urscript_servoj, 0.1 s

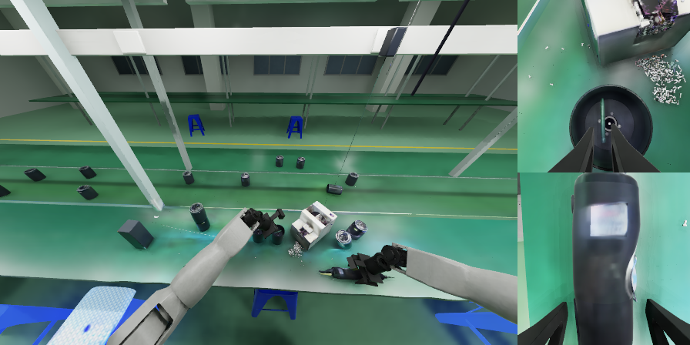R joints -42 -77 85 100 -16 -10 41, 391 -376 20, 2 36 -93, 100 -5 0, 65. L joints 22 24 -41 -92 -4 44 49, 564 -28 99, 21 -59 -78, -94 -33 0, 14. Torso joints -255. Base. Camera 156 58 789, 79 0 -62, 0 -100 0
servoj([-0.7247, -1.3428, 1.4806, 1.7446, -0.2721, -0.1747, 0.7168]) # right
rq_move(72) # right
servoj([0.3876, 0.4207, -0.7161, -1.6107, -0.0769, 0.7737, 0.8530]) # left
rq_move(214) # left
set_torso([-0.255])
set_base([0.000, 0.000, 0.0000])

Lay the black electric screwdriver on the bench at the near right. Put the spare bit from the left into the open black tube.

servoj([-0.7271, -1.3508, 1.4794, 1.7534, -0.2725, -0.1821, 0.7228]) # right
rq_move(69) # right
servoj([0.3810, 0.4185, -0.7009, -1.6298, -0.1078, 0.7943, 0.8806]) # left
rq_move(211) # left
set_base([0.000, 0.000, -0.0003])
